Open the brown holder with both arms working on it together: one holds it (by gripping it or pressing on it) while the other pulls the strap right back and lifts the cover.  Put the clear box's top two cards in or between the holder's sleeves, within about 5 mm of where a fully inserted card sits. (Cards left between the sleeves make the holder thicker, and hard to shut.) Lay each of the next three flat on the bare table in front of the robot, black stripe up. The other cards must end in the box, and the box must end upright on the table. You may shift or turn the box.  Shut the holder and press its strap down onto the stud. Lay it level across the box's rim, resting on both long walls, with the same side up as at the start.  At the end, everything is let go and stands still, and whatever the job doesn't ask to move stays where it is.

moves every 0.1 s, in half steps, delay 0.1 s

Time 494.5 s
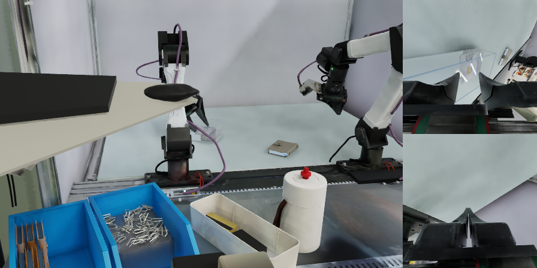C520 R625606592498592539521462590000 L503625606565575512576438478048

L514504496498516500500
L516512484494510499500
L520518473488506498500
L520518473488504498500
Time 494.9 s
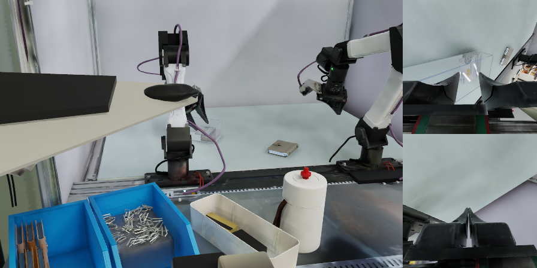C520 R625606592498592539521462590000 L504624609565575512575440471048

L518518473488502498500
L518516473488502498500
L518516473488500498500
L516518473488500498500
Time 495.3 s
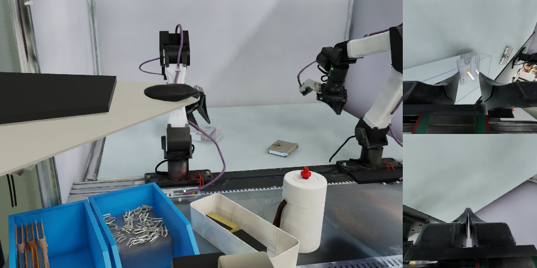C520 R625606592498592539521462590000 L505624608565575511574440470048

L514518474488500498500
L511516476490498497500
L509516476490498497500
L509514476490498497500
